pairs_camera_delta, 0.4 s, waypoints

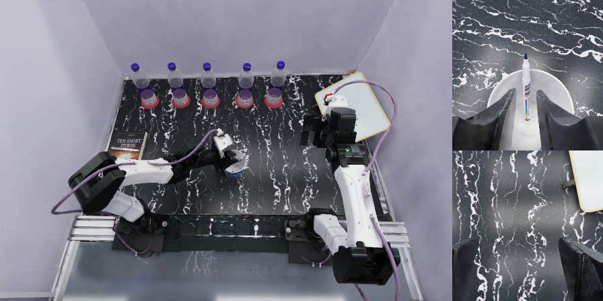R 308 -56 862, 4 -41 91, 100 2 -4, 90. L 31 23 941, 90 -18 39, 36 81 -47, 23. Camera 958, -3 -49 -87

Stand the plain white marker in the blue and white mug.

R: position x=+0 y=+0 z=+0 rotation rx=-0.1 ry=+0.0 rz=+0.0 grip=+1 | L: position x=-31 y=-15 z=-34 rotation rx=+2.1 ry=-6.0 rz=+5.2 grip=+1
